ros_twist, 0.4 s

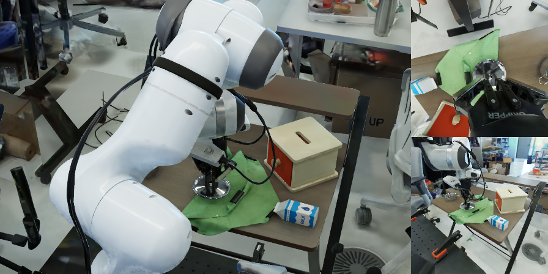R 568 94 43, -2 1 -100, 13 99 0, 17. Camera -612 -423 1129, 74 33 -59, 41 -91 0

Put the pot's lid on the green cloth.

twist: {linear: {x: -0.001, y: 0.001, z: -0.026}, angular: {x: 0.00, y: 0.00, z: 0.00}}
gripper: {position: 0.000}
